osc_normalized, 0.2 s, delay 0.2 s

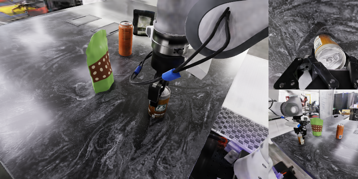R 368 107 71, 1 0 -100, -15 99 0, 58. Camera 215 469 425, 43 -63 -65, -80 -60 5

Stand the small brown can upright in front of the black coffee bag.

[0.001, -0.038, 0.135, 0.000, 0.004, 0.001, 0.60]
